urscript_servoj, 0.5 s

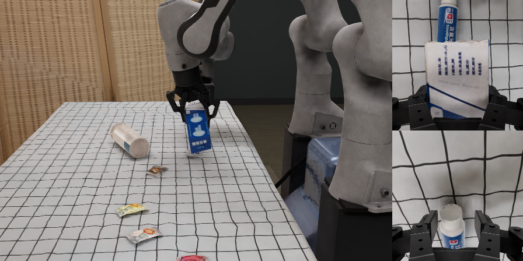R joints 16 7 -11 -154 64 150 -5, 380 -172 42, 2 43 -90, -100 6 0, 42. L joints 12 8 -42 -139 -15 140 26, 388 -18 116, -19 -19 -96, -98 -2 20, 50. Camera 374 1181 438, 1 -96 -29, -100 -1 0
servoj([0.2864, 0.1283, -0.1846, -2.6908, 1.1147, 2.6233, -0.0909]) # right
rq_move(130) # right
servoj([0.2172, 0.1442, -0.7319, -2.4279, -0.2566, 2.4412, 0.4454]) # left
rq_move(105) # left

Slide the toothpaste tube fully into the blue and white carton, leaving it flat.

servoj([0.2945, 0.2046, -0.1575, -2.6504, 1.1813, 2.6463, -0.1345]) # right
rq_move(129) # right
servoj([0.2172, 0.1469, -0.7319, -2.4279, -0.2566, 2.4412, 0.4454]) # left
rq_move(224) # left
